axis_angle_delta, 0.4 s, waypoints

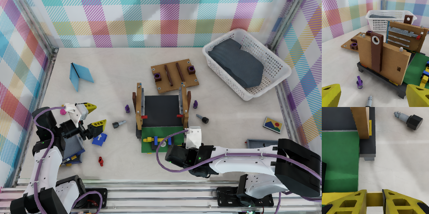R 183 -112 71, 67 -1 -74, 1 -100 2, 15. L 260 226 191, 58 -79 -20, -80 -60 0, 69. Camera -159 -6 967, 50 1 -87, -1 -100 -1

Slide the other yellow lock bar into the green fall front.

right position: -0.2 1.1 0.1; rotation: 0.32 0.76 0.56 1.5; gripper: 0.0
left position: 0.0 0.0 0.0; gripper: 6.9
